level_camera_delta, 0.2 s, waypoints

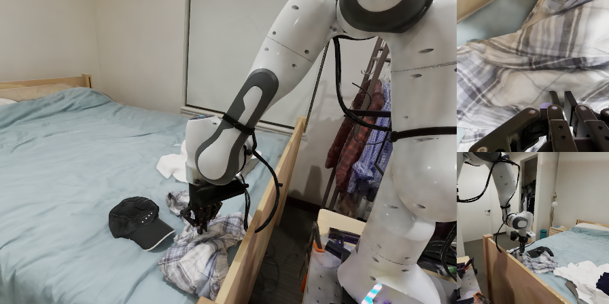R -29 514 548, 6 99 -10, -81 -1 -59, 11. Camera 592, 4 41 91, 100 -10 0

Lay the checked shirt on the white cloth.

R512438506500501498489
